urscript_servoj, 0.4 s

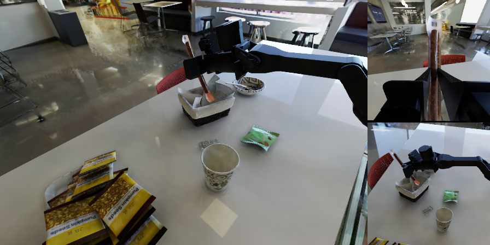R joints 8 132 129 -16 18 8, 663 43 196, 94 -17 -30, -20 -98 -4, 11. Camera 261 510 447, 55 -52 -65, -72 -69 -6
servoj([0.1450, 2.2959, 2.2499, -0.2757, 0.3130, 0.1466])
rq_move(221)

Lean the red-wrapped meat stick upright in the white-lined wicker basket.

servoj([0.1430, 2.3369, 2.2729, -0.3272, 0.3129, 0.1725])
rq_move(255)
